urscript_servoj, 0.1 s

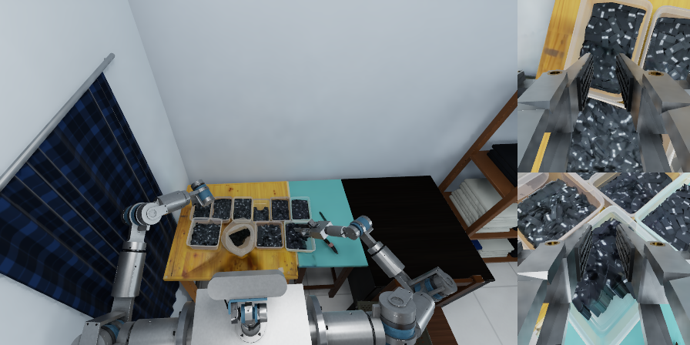R joints 143 -41 -139 -94 74 59 -10, 540 -238 123, 49 46 -74, 69 -73 0, 24. L joints -23 96 -130 62 64 57 -66, 691 282 140, 34 17 -93, 20 -97 -10, 23. Camera -129 -25 1336, 66 -1 -75, -4 -100 -1
servoj([2.4883, -0.7211, -2.4294, -1.6360, 1.2883, 1.0378, -0.1797]) # right
rq_move(189) # right
servoj([-0.4062, 1.6691, -2.2652, 1.0858, 1.1185, 0.9888, -1.1605]) # left
rq_move(193) # left

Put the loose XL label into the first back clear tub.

halt
